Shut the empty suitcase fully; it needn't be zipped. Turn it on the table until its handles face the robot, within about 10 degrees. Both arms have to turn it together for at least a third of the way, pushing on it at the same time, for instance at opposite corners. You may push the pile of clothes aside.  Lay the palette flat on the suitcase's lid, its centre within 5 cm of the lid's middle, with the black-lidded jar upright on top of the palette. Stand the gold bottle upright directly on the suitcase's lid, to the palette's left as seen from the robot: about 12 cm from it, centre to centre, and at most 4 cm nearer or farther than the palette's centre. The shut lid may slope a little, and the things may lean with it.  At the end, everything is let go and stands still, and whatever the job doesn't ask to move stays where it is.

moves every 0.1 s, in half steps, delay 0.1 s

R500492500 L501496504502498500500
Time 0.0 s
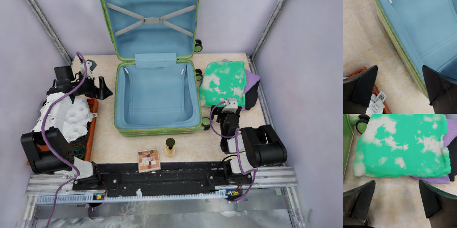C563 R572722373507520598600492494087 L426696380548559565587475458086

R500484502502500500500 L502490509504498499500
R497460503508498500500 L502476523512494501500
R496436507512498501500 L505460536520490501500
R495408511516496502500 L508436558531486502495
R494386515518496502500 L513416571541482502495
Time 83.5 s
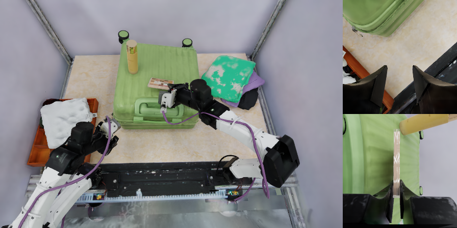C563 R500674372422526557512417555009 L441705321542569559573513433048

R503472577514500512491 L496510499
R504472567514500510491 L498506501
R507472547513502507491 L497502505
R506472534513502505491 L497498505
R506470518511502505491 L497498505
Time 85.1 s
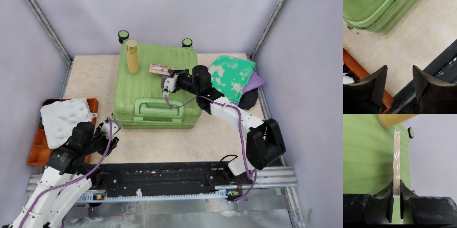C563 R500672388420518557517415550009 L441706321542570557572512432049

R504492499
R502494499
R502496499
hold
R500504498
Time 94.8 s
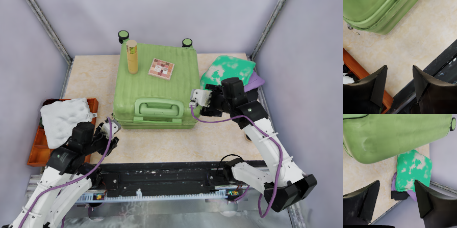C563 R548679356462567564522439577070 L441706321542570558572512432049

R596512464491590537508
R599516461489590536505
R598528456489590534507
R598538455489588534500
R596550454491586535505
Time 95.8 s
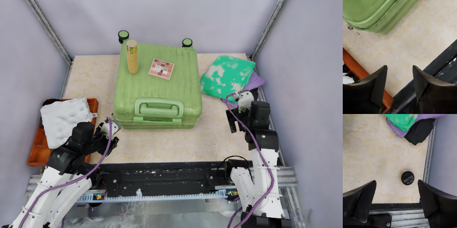C563 R585694340512568573595471512084 L441706321542570558572512432049

R578580495524574529500
R576574503529570526500
R570560509530562522500
R564548514529556518500
R553530519528544511500
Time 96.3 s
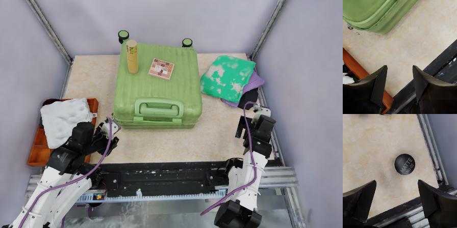C563 R600715334534569564593488465084 L441706321542570558572512432049

R547522520525538508500
R537512518521528505500
R531502518518522502500
R520494517515514500500
R515492516511508499500
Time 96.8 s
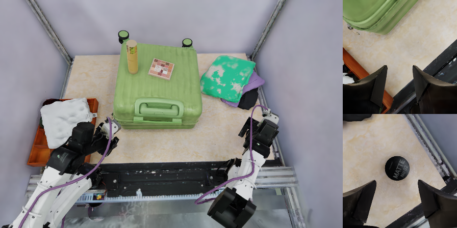C563 R606721334542567562585497447084 L441706321542570558572512432049

R512492511509506498500
R510492509507504498500
R508494508507504498500
R506494508507504498500
R507496506505504497500
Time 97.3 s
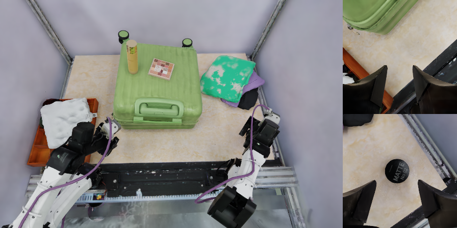C563 R607721335542565563584498445084 L441706321542570558572512432049

R505496505
R503496503
hold
hold
hold
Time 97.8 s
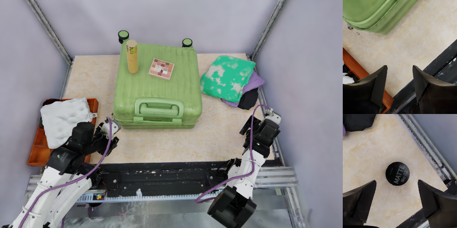C563 R608720336544563564583499444084 L441706321542570558572512432049

hold
hold
hold
hold
R500504500
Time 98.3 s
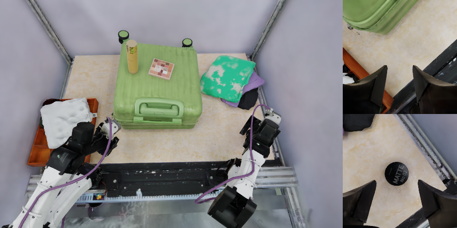C563 R608720336544563563583499444084 L441706321542570558572512432049

R501508502
R504518507
R508524510
R512532517
R515532522
R517528523
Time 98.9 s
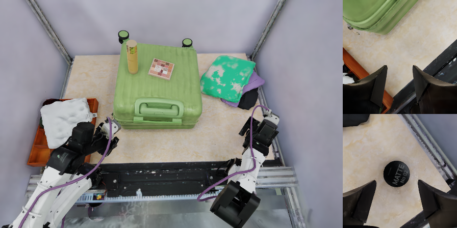C563 R608726337543566561583499444084 L441706321542570558572512432049

R517524523507498496500
R515516522510498494500
R515512522510498494500
R514510520508498494500
R512508517507498496500
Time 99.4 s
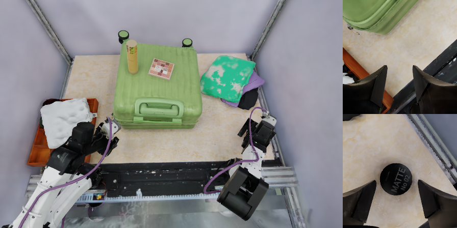C563 R610733339543567561583499444084 L441706321542570558572512432049

R511506515507500496500
R509504513507500496500
R507500512507498496500
R508496510507498496500
R506494510505500497500
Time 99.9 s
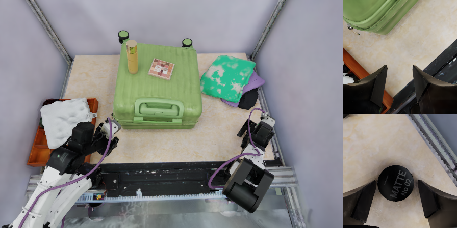C563 R610737340543566561583499444084 L441706321542570558572512432049

R504494507
R503494505
R503494505
R503496505502498499493
R504496507502500499493
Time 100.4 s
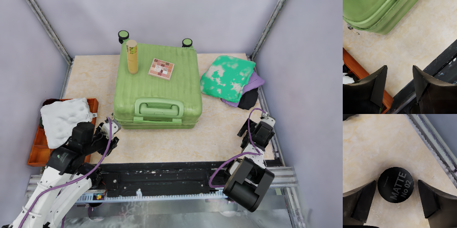C563 R611737340543565562583498444083 L441706321542570558572512432049

R503496505502500499486
R501498504502498500486
R501496502502500500486
R501498502500500500486
R500490502500500500486
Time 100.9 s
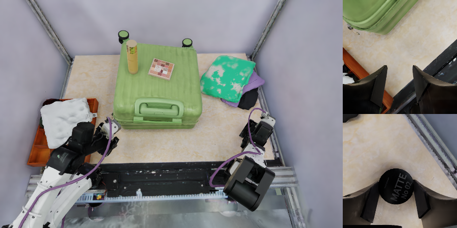C563 R611737341544565562583498444063 L441706321542570558572512432049

R497482503500500500486
R490458506500500500493
R483434510500500500493
R478398515500500500493
R474376514
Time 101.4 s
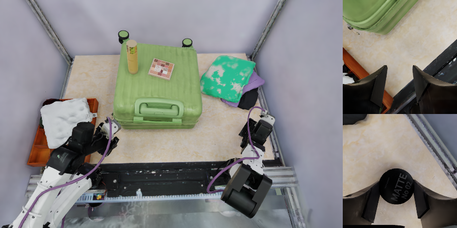C563 R609731342543564564584499445062 L441706321542570558572512432049

R464364505495504503490
R455360497490506506490
R452360492486508507490
R453360488484510504490
R449372489486508505490
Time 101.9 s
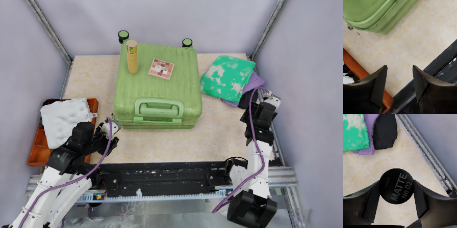C563 R601700349541559570586501449062 L441706321542570558572512432049

R444390492484504504490
R434412502485498502490
R425422510487492501490
R411440525492482500490
R403450533494478500490
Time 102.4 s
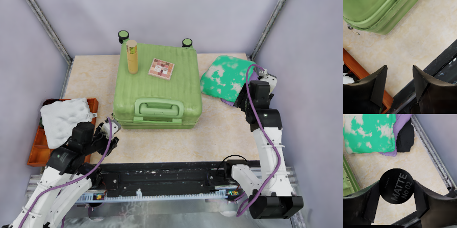C563 R585678355532562572590502457062 L441706321542570558572512432049

R391468547498470501490
R380476559500464502490
R374480567503458503490
R366472580509454504490
R358466590515450508490
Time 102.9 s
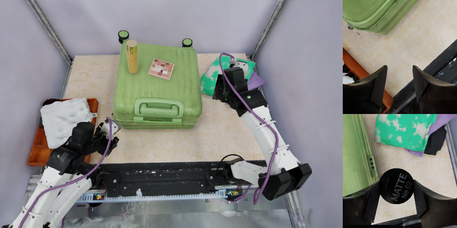C563 R560677365513567573598501482062 L441706321542570558572512432049

R351462592516446510490
R347460593516442510490
R342458594516440510490
R339458591516438510490
R337458589516436510490
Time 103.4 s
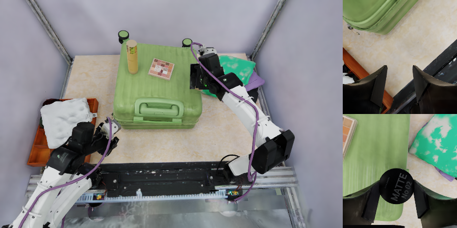C563 R532678382486566574599506513062 L441706321542570558572512432049

R345460583516438510490
R353460576516440510490
R371460562514446510490
R383460553513450507490
R404462538513458507490
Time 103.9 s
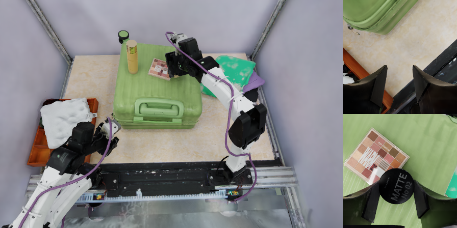C563 R506677398460562568590510543062 L441706321542570558572512432049

R421466528509462504490
R446476509506470501490
R460476504504476501490
R477482492502484500490
R484480490502488500490
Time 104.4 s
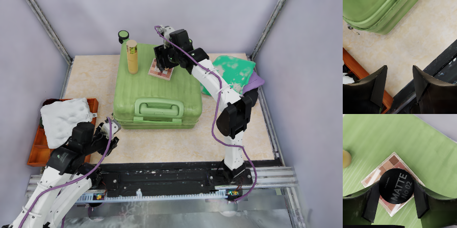C563 R494675405448558563581510557062 L441706321542570558572512432049

R489482487502490500490
R490482489502492500490
R492480492504492501490
R492480492504492501490
R494482492504492501490
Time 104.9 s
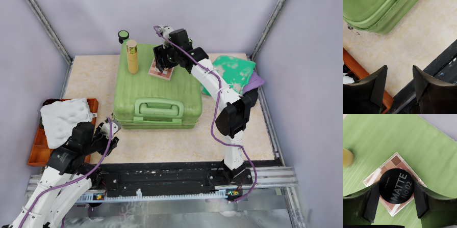C563 R493675404447558562580511559062 L441706321542570558572512432049

R495484495
R499490496
R500494498
hold
hold
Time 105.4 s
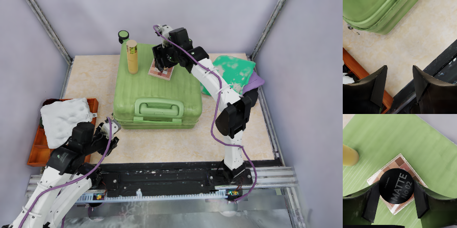C563 R492673404445557560578510562062 L441706321542570558572512432049

R502500500
R502502500
R502506499
R502512499
R504520499
R504524499
R506518500
R506504500505502503490
R506498500505502503490
R506498500
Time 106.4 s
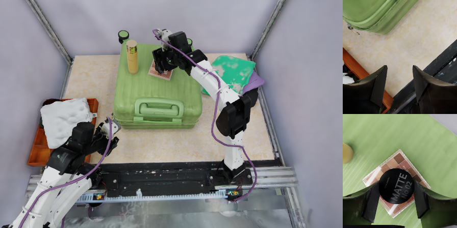C563 R492678403445559559578510562062 L441706321542570558572512432049

R506498500
R506498500
R506500500504502501521
R506500500502502500521
R506500501502502500518
